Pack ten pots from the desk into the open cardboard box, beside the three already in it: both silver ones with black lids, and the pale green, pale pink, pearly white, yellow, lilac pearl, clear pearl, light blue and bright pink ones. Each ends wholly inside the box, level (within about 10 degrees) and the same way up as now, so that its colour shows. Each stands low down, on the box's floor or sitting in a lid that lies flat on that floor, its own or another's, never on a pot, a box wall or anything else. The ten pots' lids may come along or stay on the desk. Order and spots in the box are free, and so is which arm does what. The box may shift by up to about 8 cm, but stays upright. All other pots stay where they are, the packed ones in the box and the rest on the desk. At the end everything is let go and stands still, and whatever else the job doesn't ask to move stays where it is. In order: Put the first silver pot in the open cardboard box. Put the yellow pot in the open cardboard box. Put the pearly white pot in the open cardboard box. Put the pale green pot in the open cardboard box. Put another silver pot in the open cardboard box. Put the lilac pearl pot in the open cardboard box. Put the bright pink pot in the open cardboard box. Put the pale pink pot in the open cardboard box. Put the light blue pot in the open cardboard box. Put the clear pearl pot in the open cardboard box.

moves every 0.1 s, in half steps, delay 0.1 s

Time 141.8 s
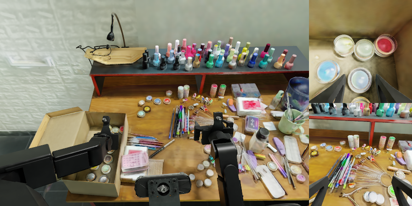C549 R549676379491532594600499510099e571705272 L446710382504577564600499495047e388641316

hold
L500480500
L500462500
L502430496
L505400492
L497384484500502498500
L492386473496502500500
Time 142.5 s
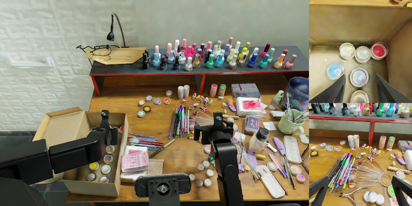C549 R549676379491532594600499510099e571705272 L446698381503578563600500496047e387634316

L495386463492504499528
L494390451488504499528
L487402437486502499517
L484410426486502499500
L487434433490504499500
